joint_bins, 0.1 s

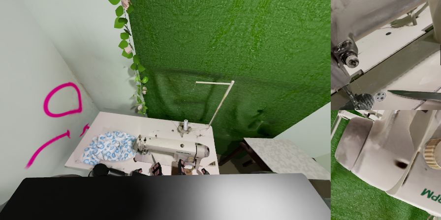R joints 89 -60 -139 -95 -87 -19 1, 307 -231 122, 52 5 -85, 56 73 38, 100, tips -32 88 165, 24 193 213, 21 219 189, 21 238 158. L joints 93 101 77 74 -42 -95 8, 307 136 101, 9 3 -100, -34 94 0, 68, tips -24 -97 159, -15 -167 177, -22 -191 154, -22 -207 124. Torso joints 73. Base. Camera 109 1 972, 65 -1 -76, -1 -100 0

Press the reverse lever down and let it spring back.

129 128 128 129 128 127 129 217 128 128 128 128 128 128 128 128 128 128 128 128 126 129 124 122 126 123 122 153 128 128 128 130 126 129 130 126 129 130 126 129 128 128 128 128
